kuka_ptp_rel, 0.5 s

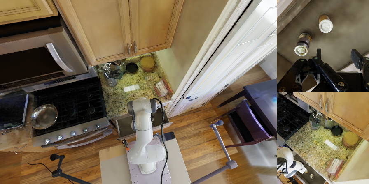R joints -8 57 -5 -142 -4 206 34, 377 -96 -145, 13 -7 -99, 64 76 3, 63. Camera 4 59 1400, 42 -11 -90, -25 -97 0

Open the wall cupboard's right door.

PTP_REL {A1 0.30, A2 -19.93, A3 -1.14, A4 -8.61, A5 -1.18, A6 -11.39, A7 -1.79}
GRIP(64.1)
